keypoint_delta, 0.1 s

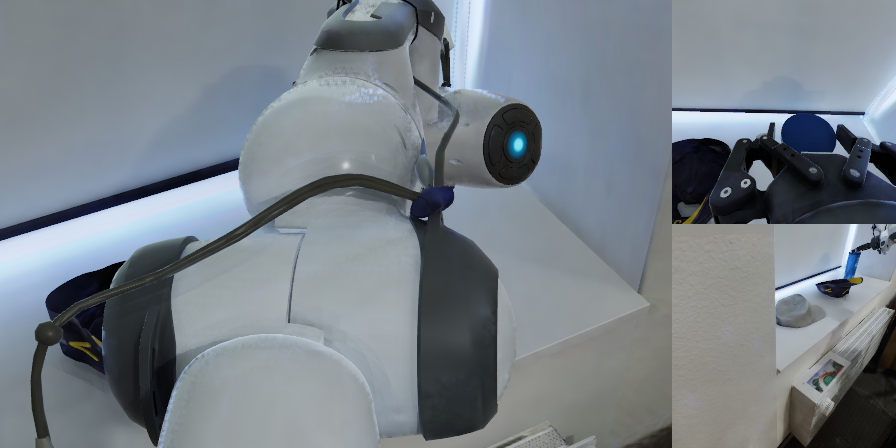R 8 702 1027, -42 45 79, 89 1 46, 88. Camera 919, 0 64 77, 100 0 0

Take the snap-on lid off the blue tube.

R499505510506505501497501498
